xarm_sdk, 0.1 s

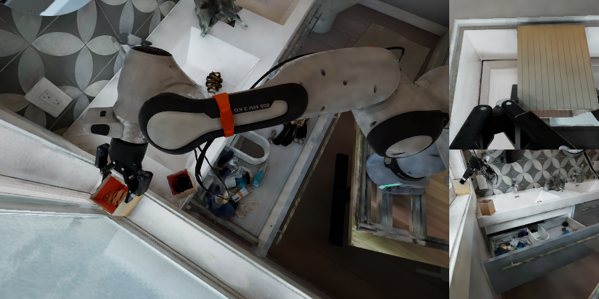R 827 318 195, 25 70 -67, -94 33 0, 72. Camera 554 326 751, 7 -29 -95, -97 -23 -1
arm.set_servo_cartesian([826.6, 318.0, 195.0, 179.9, 47.9, -109.5])
arm.set_gripper_position(702)

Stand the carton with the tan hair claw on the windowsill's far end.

arm.set_servo_cartesian([826.3, 318.1, 195.0, 179.9, 47.9, -109.5])
arm.set_gripper_position(850)
